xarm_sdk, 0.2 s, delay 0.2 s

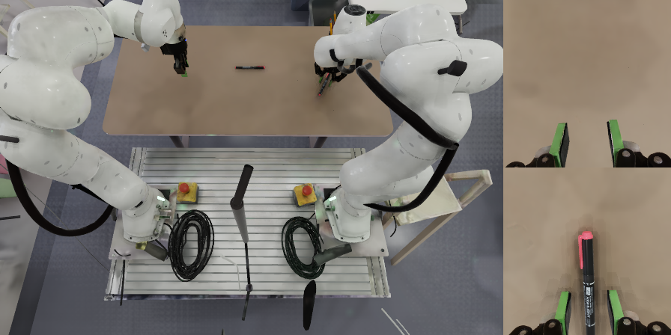R 510 -343 21, 0 0 -100, -44 -90 0, 33. L 478 244 126, 1 0 -100, 100 -1 1, 36. Camera -254 -18 960, 36 0 -93, 0 -100 0
right.set_servo_cartesian([510.1, -342.6, 21.5, -179.8, 0.0, -25.9])
right.set_gripper_position(350)
left.set_servo_cartesian([478.4, 243.6, 126.4, 179.7, -0.1, 89.6])
left.set_gripper_position(380)

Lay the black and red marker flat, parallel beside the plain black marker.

right.set_servo_cartesian([510.6, -342.7, 10.4, -179.8, -0.2, -25.9])
right.set_gripper_position(353)
left.set_servo_cartesian([478.6, 243.4, 126.3, 179.8, -0.1, 89.6])
left.set_gripper_position(376)
